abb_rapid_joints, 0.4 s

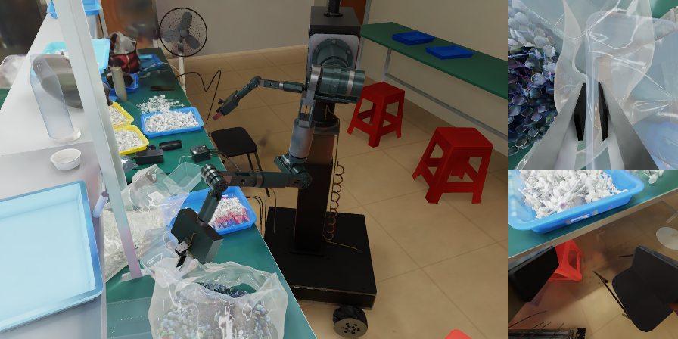R joints -100 78 100 -101 20 46 -9, 596 -419 52, 74 -1 -68, -1 -100 0, 80. L joints -95 -94 56 -109 7 82 -19, 447 707 107, 38 29 -88, 79 -60 15, 12. Torso joints 140. Base. Camera 134 1404 954, 11 -82 -56, -99 -14 0
T_ROB_R: MoveAbsJ [-100.5,78.1,100.0,-101.1,20.2,45.6,-9.2], vmax, fine, tool0;
T_ROB_R: g_MoveTo 80.0;
T_ROB_L: MoveAbsJ [-95.3,-94.2,55.6,-109.1,6.9,82.3,-18.6], vmax, fine, tool0;
T_ROB_L: g_MoveTo 11.6;
Set_torso [140.0];
Set_base [0.0,0.0,0.0];

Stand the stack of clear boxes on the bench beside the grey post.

T_ROB_L: MoveAbsJ [-94.4,-94.7,55.5,-106.8,6.8,79.0,-18.8], vmax, fine, tool0;
T_ROB_L: g_MoveTo 8.3;
Set_base [-0.2,0.0,0.0];
